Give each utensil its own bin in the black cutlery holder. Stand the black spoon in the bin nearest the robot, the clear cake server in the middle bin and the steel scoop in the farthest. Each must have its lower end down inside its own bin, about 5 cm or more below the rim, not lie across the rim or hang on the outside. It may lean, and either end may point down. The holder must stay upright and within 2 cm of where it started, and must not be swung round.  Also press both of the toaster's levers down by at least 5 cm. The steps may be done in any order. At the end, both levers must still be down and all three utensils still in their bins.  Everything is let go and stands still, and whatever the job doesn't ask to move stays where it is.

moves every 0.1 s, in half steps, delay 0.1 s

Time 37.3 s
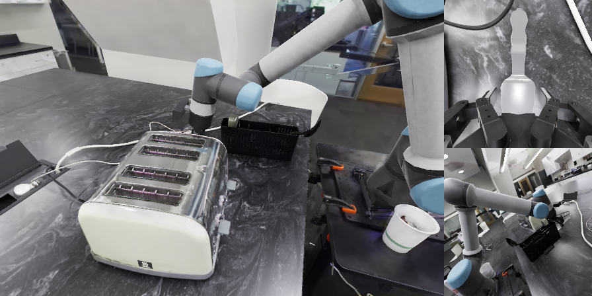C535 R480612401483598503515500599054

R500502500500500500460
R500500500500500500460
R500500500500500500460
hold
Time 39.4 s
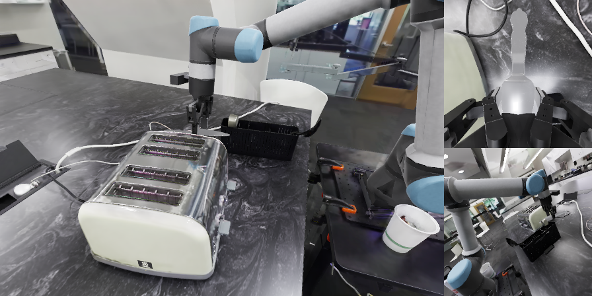C535 R487583397498598480546518587053

R569302468430590450490
R569300468430590450490
R569300468430590450490
R569300468430590450490
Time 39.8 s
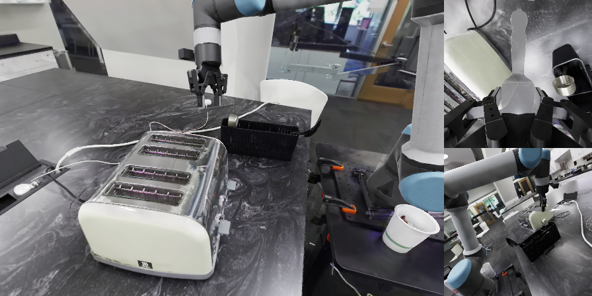C535 R495561393506587452578526557053

R575318475433586453490
R581336481435584454490
R599382495441576459490
R615424508447570461490
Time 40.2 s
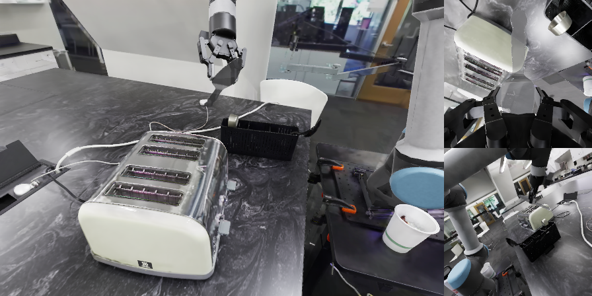C535 R505540389500569428596519519053

R639480524453562466490
R655524538458554470490
R648546539466544477490
R634554537473536482490
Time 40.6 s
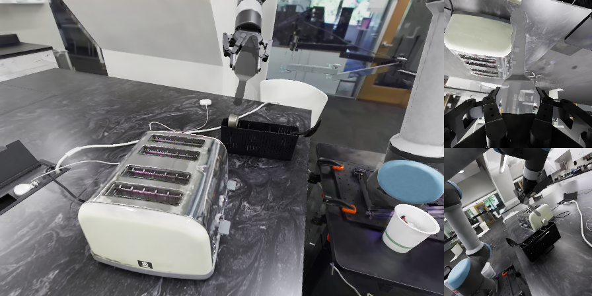C535 R521539392490555417599506492053

R595540526481524488490
R560526516488516493490
R535512510493508495490
R517504505
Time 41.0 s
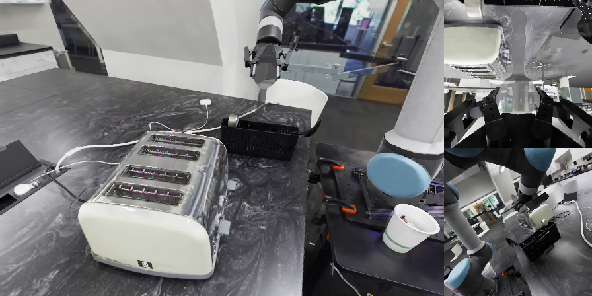C535 R532544395484549414598500482053

R509500504
R506498502
R504496502
hold
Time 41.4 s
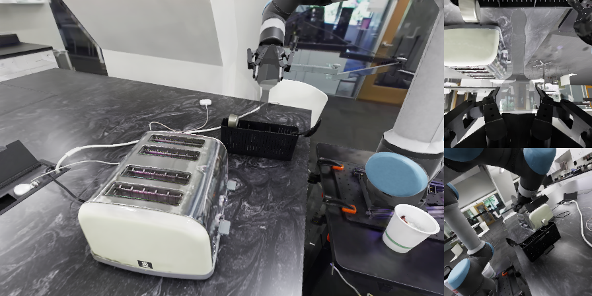C535 R533544396484549414598499481053

hold
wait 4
R499516502
R498532504
R500562506
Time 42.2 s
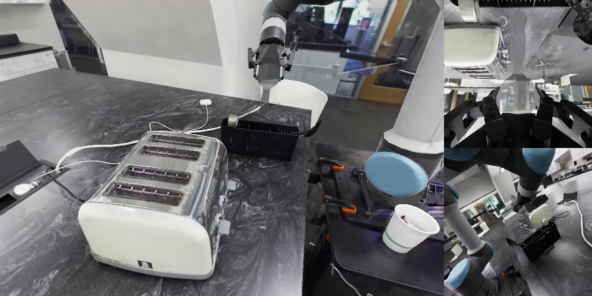C535 R533544396484549414598499481053

R501588509
R500608511
R502620512
R502622512
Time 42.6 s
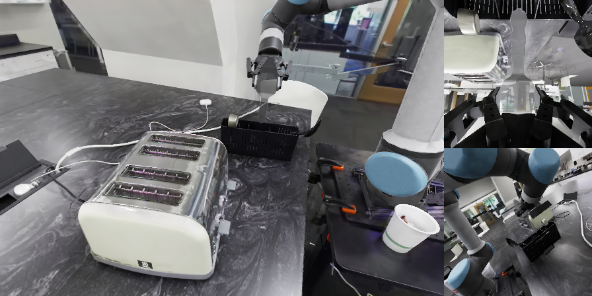C535 R533554397484549414598500481053

R502622512
R502610512
R503598510
R503584510
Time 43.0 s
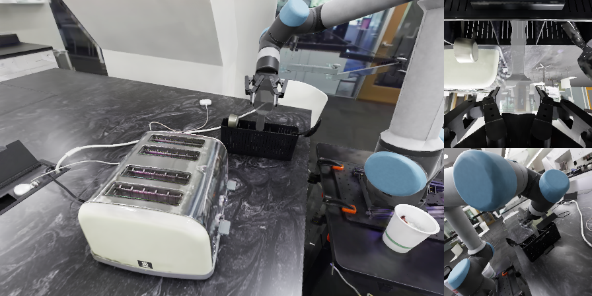C535 R533568398484549414598500481053

R503572508
R502552505500500500520
R503536503500500500520
R501522503500500500520
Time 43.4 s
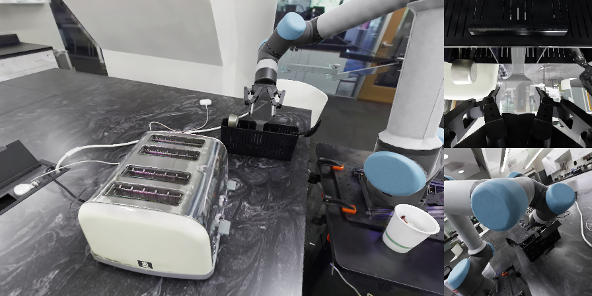C535 R533575399484549414598500481053

R502514501500500500520
R502510501498500499517
R502508501
R502506501
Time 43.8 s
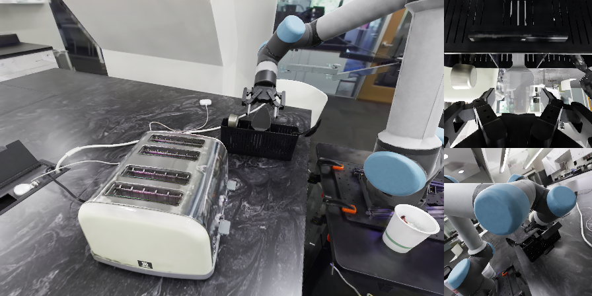C535 R533576399484549414598500481073

hold
hold
hold
hold
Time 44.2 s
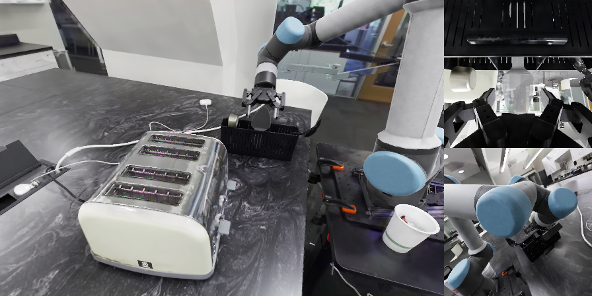C535 R534577400484548414598499481073

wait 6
R501488513
R503480529
R510458556
R513438579
R517422596500500500512
R520410605500500500512
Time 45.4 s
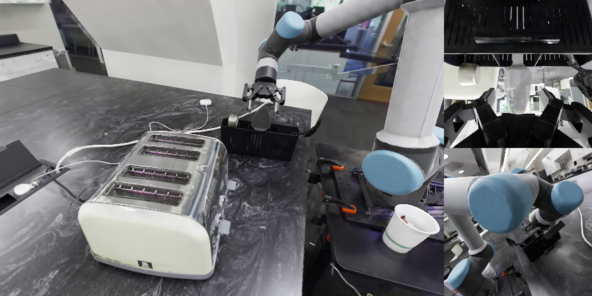C535 R535572406484549414598499481073

R517416596500500500512
R515424584500500500512
R511446558
R508466538
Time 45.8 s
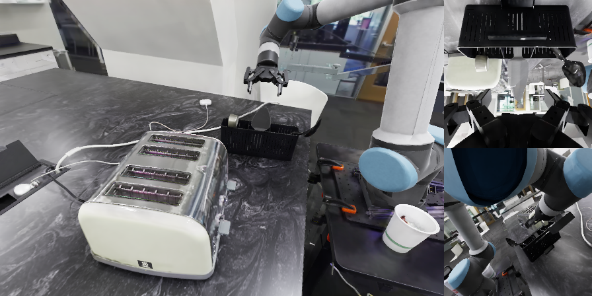C535 R537562417484549414598499481085

R504482521
R502492512
R500498506
R500500504
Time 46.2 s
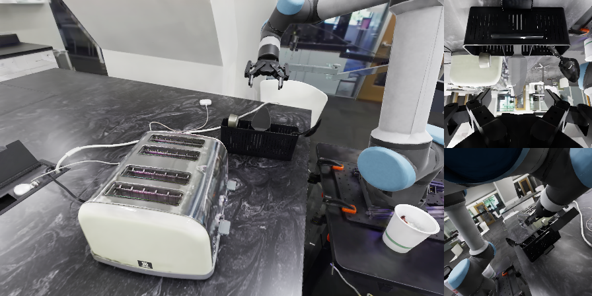C535 R537559420484549414598499481085

hold
hold
hold
hold
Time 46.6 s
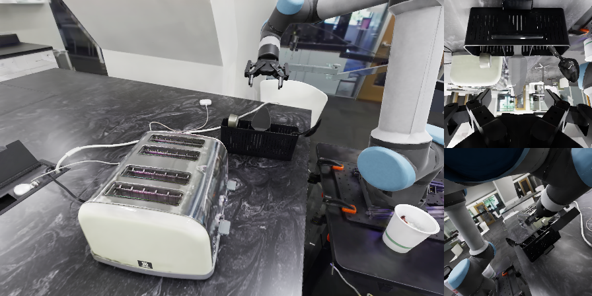C535 R537559420484549414598499481085

hold
hold
hold
hold
